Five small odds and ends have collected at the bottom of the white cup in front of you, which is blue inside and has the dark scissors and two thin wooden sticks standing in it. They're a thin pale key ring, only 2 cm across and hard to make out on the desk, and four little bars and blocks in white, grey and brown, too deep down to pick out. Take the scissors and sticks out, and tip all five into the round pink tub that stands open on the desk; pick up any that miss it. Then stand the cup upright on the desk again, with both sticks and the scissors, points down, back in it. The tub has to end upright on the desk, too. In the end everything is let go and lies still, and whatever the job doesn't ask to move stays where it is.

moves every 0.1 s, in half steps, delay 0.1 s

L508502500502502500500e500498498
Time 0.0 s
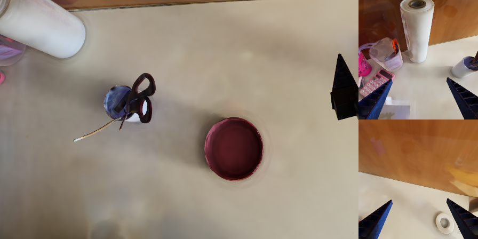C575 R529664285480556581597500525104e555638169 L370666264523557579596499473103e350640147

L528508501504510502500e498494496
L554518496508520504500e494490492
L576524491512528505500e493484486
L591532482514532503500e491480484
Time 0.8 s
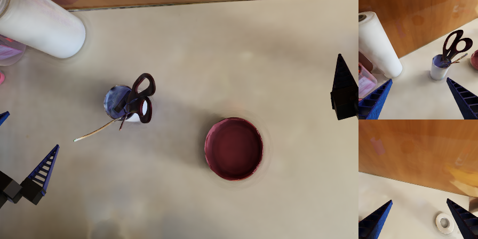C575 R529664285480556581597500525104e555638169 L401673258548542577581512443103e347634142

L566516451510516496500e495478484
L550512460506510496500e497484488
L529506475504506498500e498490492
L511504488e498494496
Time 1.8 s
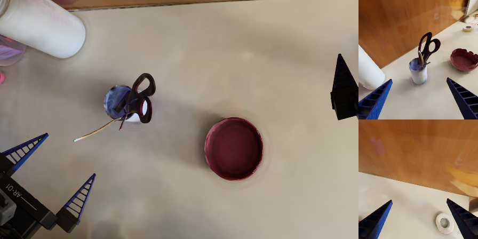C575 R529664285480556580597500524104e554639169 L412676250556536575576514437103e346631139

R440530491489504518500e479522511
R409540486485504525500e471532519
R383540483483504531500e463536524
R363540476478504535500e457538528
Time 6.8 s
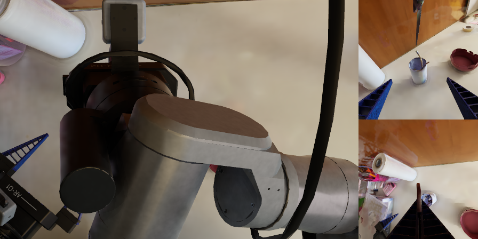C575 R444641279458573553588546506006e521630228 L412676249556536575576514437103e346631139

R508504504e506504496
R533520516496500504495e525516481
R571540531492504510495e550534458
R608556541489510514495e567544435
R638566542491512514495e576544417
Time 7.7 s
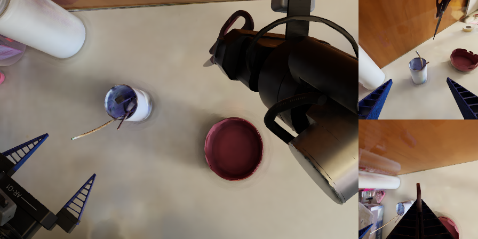C575 R489660290455569556583556497006e542640204 L412676249556536575576514437103e346631139

R584524500502510500495e526502455
R534510500e511500480
R506502500
hold
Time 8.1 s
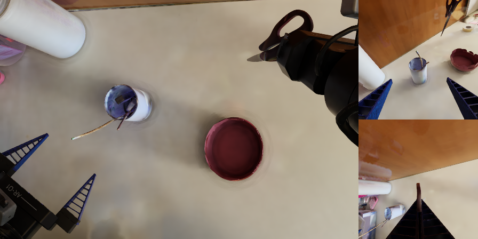C575 R499663290458569559583556494006e547641196 L412676249556536575576514437103e346631139

hold
hold
L508502508500500498487
L515504517498498496487
L527508531496498492469
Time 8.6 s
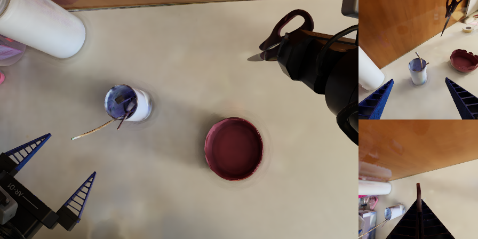C575 R499663290458569559583556494006e547641196 L413676251556536575577512437092e348634141

L534508540496500490475
L538510542498500490462
L538510542496500490473
L531510533496500492473
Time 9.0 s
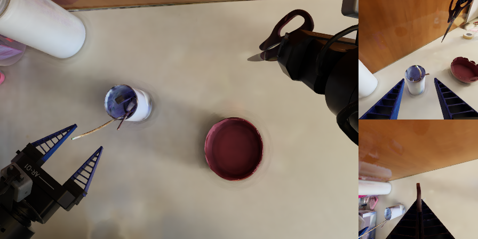C575 R499663290458569559583556494006e547641196 L421678259558534574578504437045e354643146

L521504527498500494485
L511504513498500496462
L504502504500500500469
L500502500500500500483
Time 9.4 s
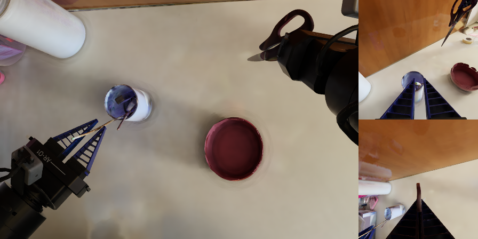C575 R500663290458569559583556494006e547641196 L424679262559533574578502437002e357648150

hold
hold
hold
L498492500
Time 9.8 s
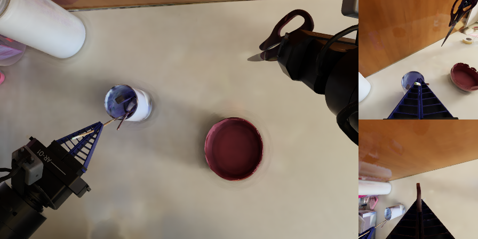C575 R499663290458569559583556494006e547641196 L424679262559532574578502437002e357648150

L496482500
L496454508496504506498
L495432514492508510498
L499404526491512512498
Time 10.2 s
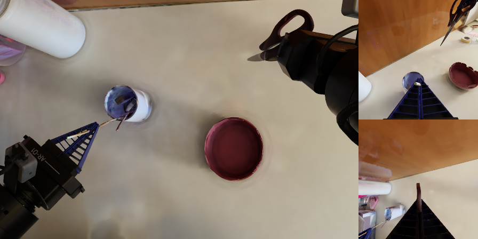C575 R499663290458569559583556494006e547641196 L423671263560538570576501435002e354648157

L499400528487514513498
L501394532487516513498
L503398532487516515498
L501420528491512514498
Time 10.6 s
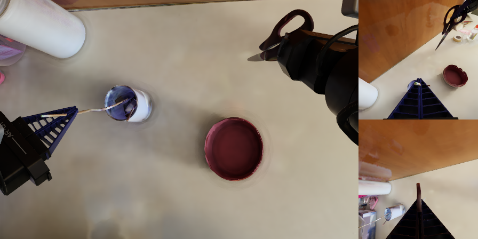C575 R499663290458569559583556494006e547641196 L423652268563553557568498427002e346645179

L499442522496508510498
L499474512
L500490508
hold
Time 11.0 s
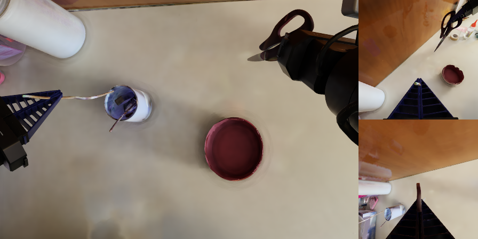C575 R499663290458569559583556494006e547641196 L423645270563556554565499424002e343638194

hold
hold
L488498505496500504498
L475496511494500508498
L453498516489496516498
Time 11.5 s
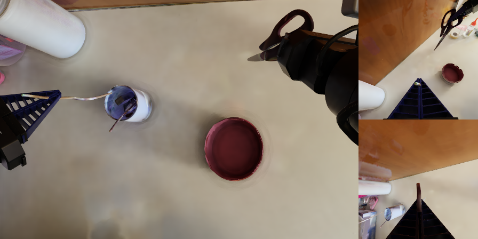C575 R499663290458569559583556494006e547641196 L421645271561560552565499424002e342636197

L439508515483494521498
L438522505481492521498
L442536489481490519498
L459534486485492513498
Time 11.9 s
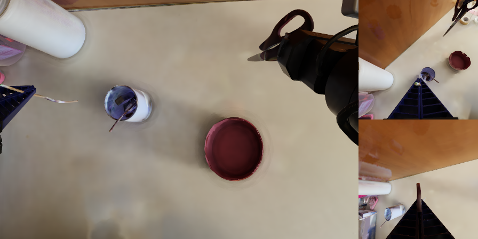C575 R499663290458569559583556494006e547641196 L409650272548574546570499428002e338628200

L461538482485490513498
L455546476483488515498
L457544476483490515498
L457544474483488515498
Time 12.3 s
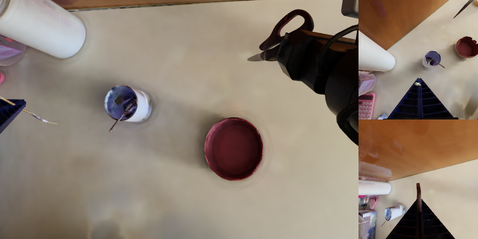C575 R499663290458569559583556494006e547641196 L400658267537584540575499434002e336625199

L453548474483486515498
L463540476485488513498e484474491
L465540470481484511498e482468495
L464544462479480511498
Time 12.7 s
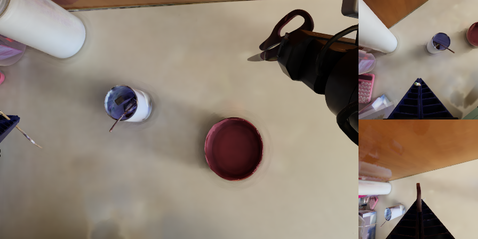C575 R499663290458569559583556494006e547641196 L392667262525591533582499443002e334622198

L477530473486488507498
L477528471486486507498
L468538463480476509498e490474500
L464546454477474511498e488470501
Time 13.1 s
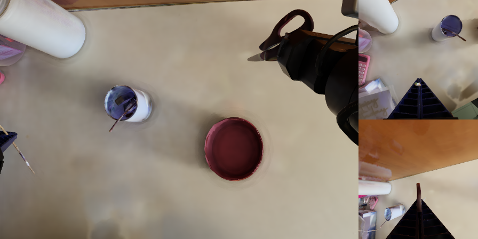C575 R499663290458569559583556494006e547641196 L386674255515596523590497456002e332620197

L464546454477476513498
L466546458477476511498
L470546463478474509498e498490506
L479556485482480507498e505496518
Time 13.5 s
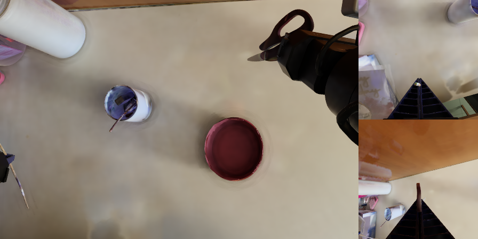C575 R499663290458569559583556494006e547641196 L380683247505599511596498472002e332618198

L486562509488488507498
L501562528492494504498
L508558536
L508558538e527520531
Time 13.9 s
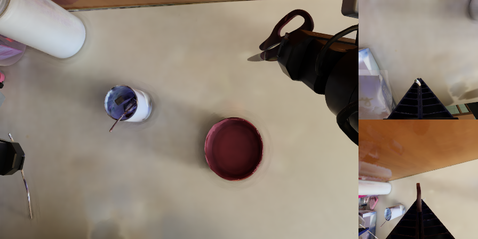C575 R499663290458569559583556494006e547641196 L378696251500600503598500479003e336622203

L508562534498498500498e525518529
L505560530
L507552524
L503534516498500500498
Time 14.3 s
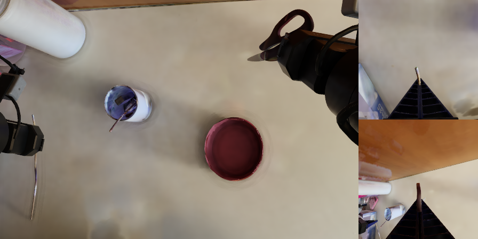C575 R499663290458569559583556494006e547641196 L379708257500600502598500480002e341627208

L503528512
L503530512
L506528508
L504522506
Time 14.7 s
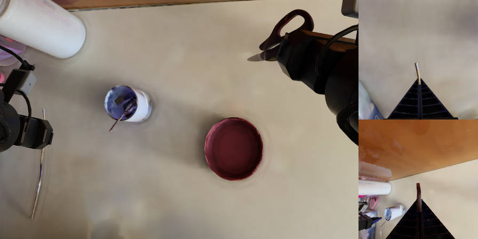C575 R499663290458569559583556494006e547641196 L379714259500600501598500480002e344630209

L504518506498500500498
L504514506
L502508504
L502508504
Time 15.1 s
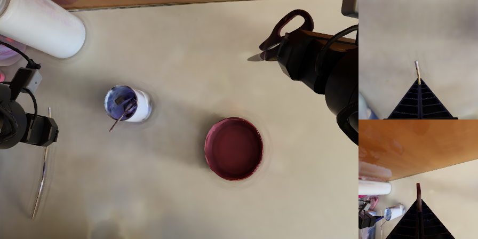C575 R499663290458569559583556494006e547641196 L379717260500600500598500480002e346631210

L502508504
L504510504
L504510504
L504508502
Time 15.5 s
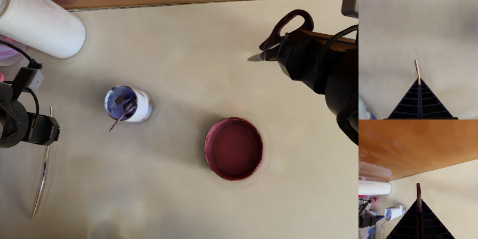C575 R499663290458569559583556494006e547641196 L379719260500600500598500480002e347632211

L502504502
hold
hold
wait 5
L500500500500500500526
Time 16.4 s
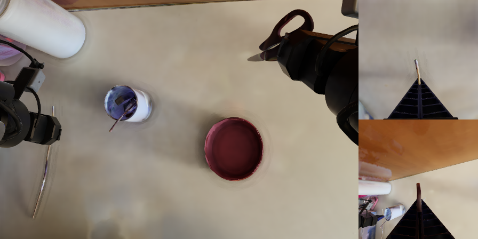C575 R499663290458569559583556494006e547641196 L380719261500600500598500480002e347632211

L500500500500500500527
L500500500500500500519
hold
hold
